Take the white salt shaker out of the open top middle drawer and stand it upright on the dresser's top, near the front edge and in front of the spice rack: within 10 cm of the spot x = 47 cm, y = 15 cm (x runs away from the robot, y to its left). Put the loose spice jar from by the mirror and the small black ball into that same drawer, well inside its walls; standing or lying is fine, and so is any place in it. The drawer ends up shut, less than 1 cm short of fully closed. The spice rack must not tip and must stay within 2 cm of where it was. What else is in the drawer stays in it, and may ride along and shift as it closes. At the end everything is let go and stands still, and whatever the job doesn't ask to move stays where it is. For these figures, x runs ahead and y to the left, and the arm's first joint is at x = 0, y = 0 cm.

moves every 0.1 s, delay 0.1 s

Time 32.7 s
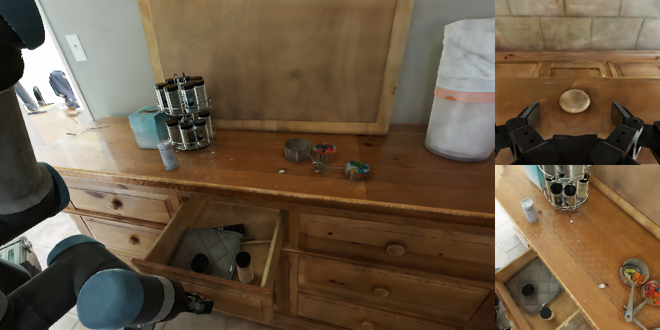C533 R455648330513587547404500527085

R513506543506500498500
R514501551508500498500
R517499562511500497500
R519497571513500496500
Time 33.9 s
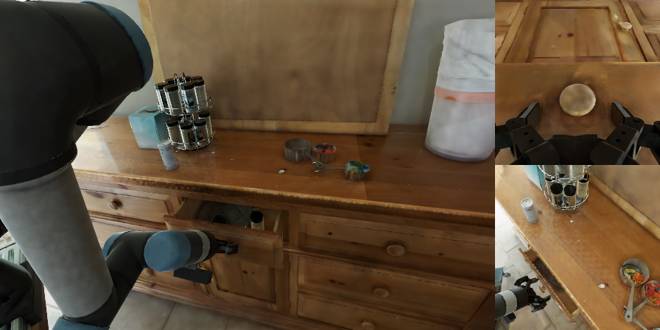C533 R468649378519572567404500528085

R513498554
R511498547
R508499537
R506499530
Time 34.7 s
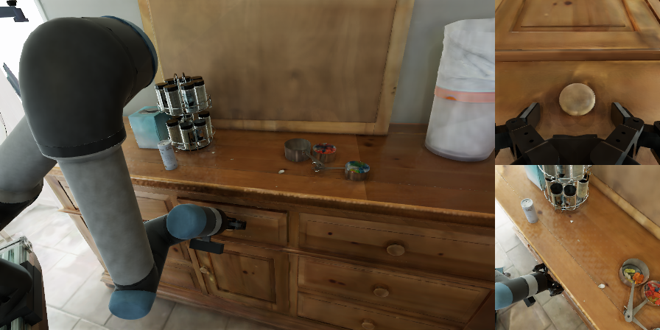C533 R472648395520571567404500528085

R499500503
R499500502
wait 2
R496499490
R493497478
R487486459
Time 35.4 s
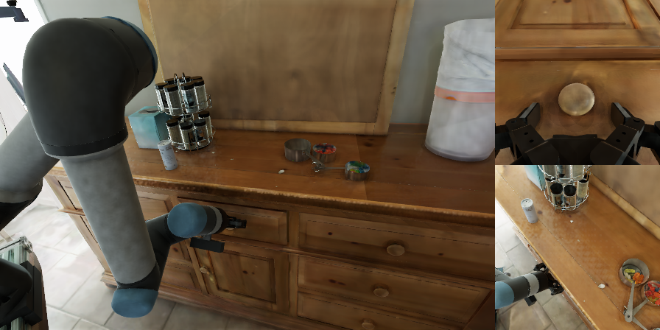C533 R472648395519571568404500528085

R484476444
R484469444
R485466448
R489473463
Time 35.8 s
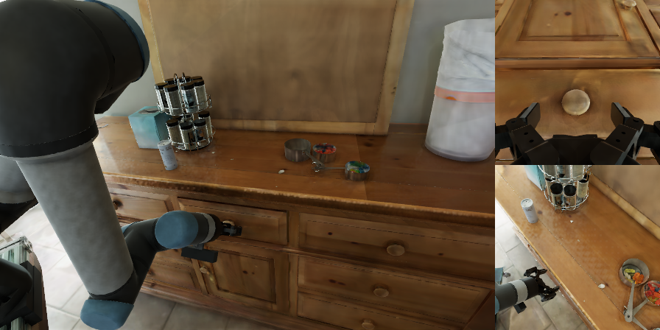C533 R468643383519571568404500527085

R493481476
R497489486
R499494493
R500497496
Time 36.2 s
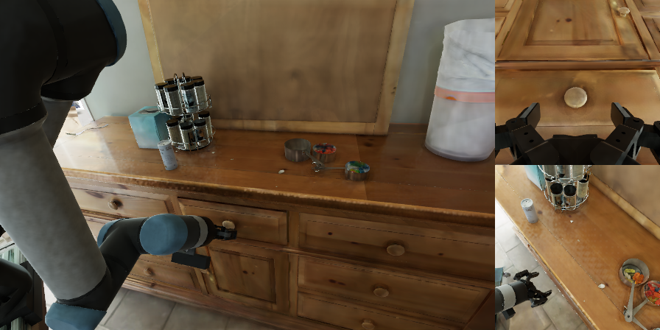C533 R467638377519571568404500527085

hold
hold
R501502502
R501502502
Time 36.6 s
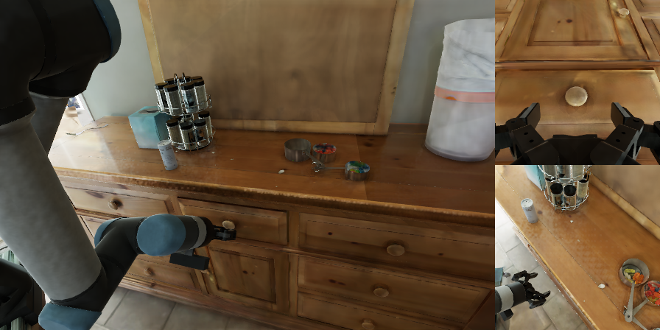C533 R467638376519571568404500528085

R501502502
R500502502
R500502501
hold
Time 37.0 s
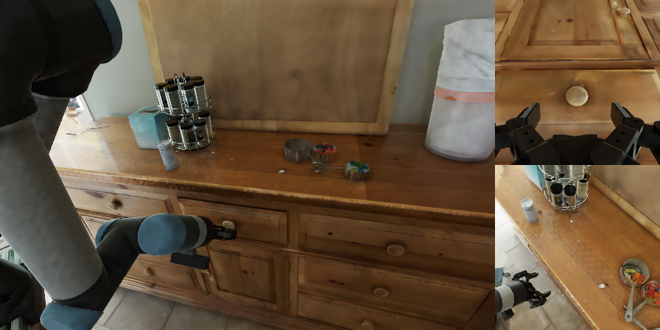C533 R467638377520571568404500528085

hold
hold
hold
hold
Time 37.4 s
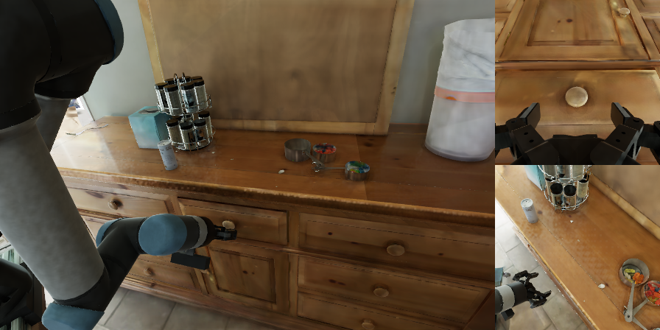C533 R467638377519571568404500528085

hold
hold
hold
hold
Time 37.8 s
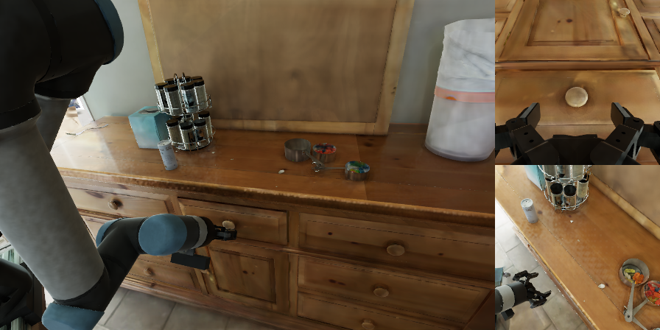C533 R467638377519571568404500528085

hold
hold
hold
hold
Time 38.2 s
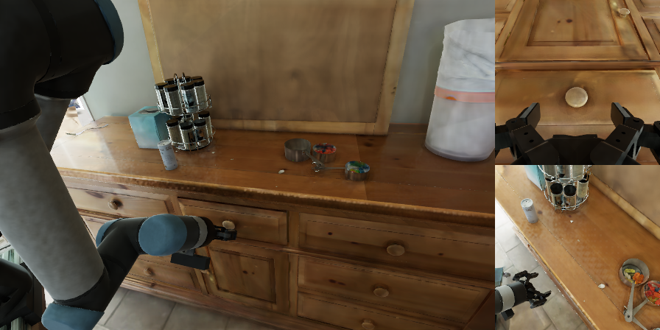C533 R467638377519571568404500528085

hold
hold
hold
hold
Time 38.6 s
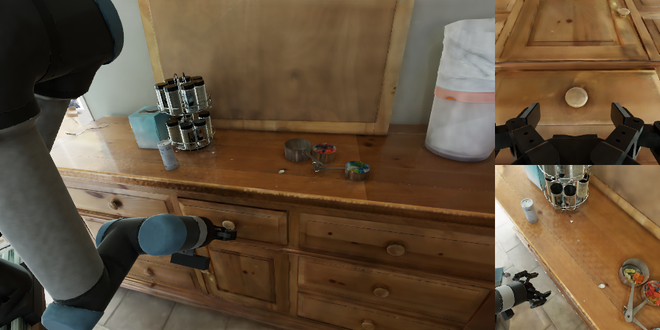C533 R467638377519571568404500528085

done
